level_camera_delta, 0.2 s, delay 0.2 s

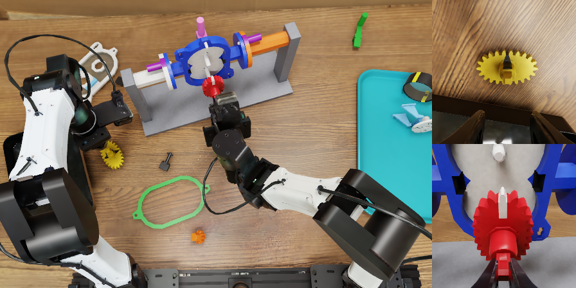R -14 750 360, -24 23 94, 97 0 25, 10. L -295 789 287, 0 100 -1, 54 -1 -84, 35. Camera 908, -2 94 33, 100 2 0

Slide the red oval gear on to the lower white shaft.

R496501507500500499490 L500500500500500500501
